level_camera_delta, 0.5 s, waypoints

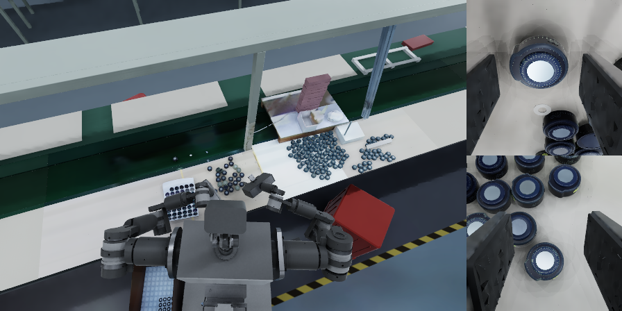R 101 1219 566, -39 76 51, 79 -1 62, 37. L -65 1252 468, 21 97 15, -55 -1 83, 42. Camera 1278, 1 86 52, 100 -1 0

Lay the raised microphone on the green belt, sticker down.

R500500500500500500499 L502506501500500501497
